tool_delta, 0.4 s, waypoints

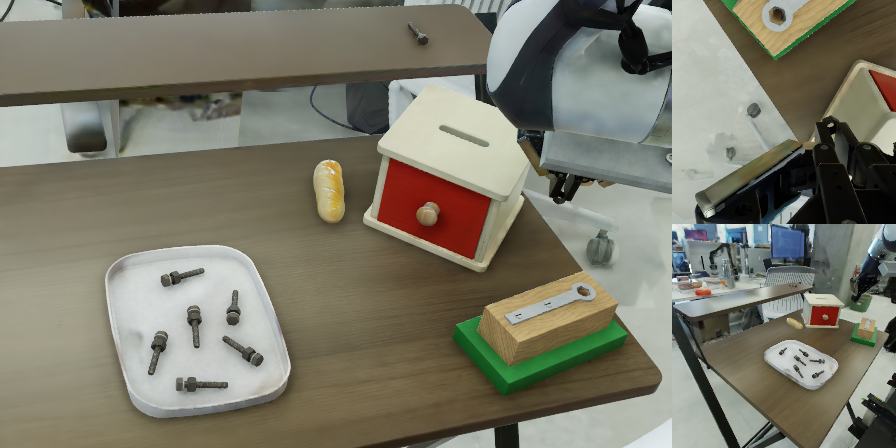R 309 555 779, 5 94 33, -99 0 13, 11. Camera 690, 9 63 77, 99 -15 0

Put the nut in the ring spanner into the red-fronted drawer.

R425574488515445523489
